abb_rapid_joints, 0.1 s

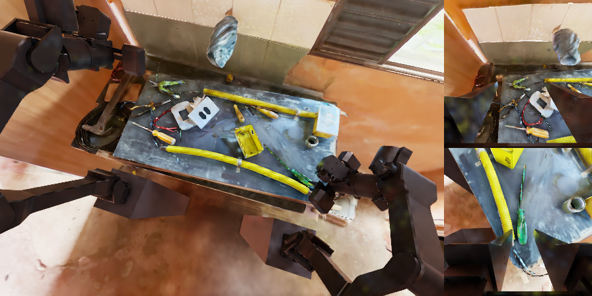R joints -22 75 48 -61 -24 -85, 217 -313 74, 18 36 -91, 90 -44 0, 37. L joints 1 70 75 -46 0 1, 350 302 273, 76 1 -65, 0 -100 -1, 86. Camera 37 -59 645, 32 10 -94, 28 -96 0
T_ROB_R: MoveAbsJ [-22.0,75.4,48.0,-60.7,-24.2,-85.4], vmax, fine, tool0;
T_ROB_R: g_MoveTo 36.6;
T_ROB_L: MoveAbsJ [0.6,70.1,74.6,-45.5,0.0,0.7], vmax, fine, tool0;
T_ROB_L: g_MoveTo 86.0;

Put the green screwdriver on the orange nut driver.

T_ROB_R: MoveAbsJ [-21.1,76.1,46.8,-58.3,-24.1,-84.3], vmax, fine, tool0;
T_ROB_R: g_MoveTo 30.1;
T_ROB_L: g_MoveTo 85.9;
